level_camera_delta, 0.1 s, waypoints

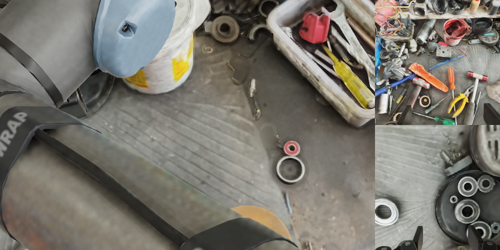R -135 709 342, 5 100 -1, -25 2 97, 59. L -429 344 -32, -13 87 47, 96 -1 28, 88. Camera 771, -1 92 38, 100 1 0

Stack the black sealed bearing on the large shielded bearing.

R508508560508508471491
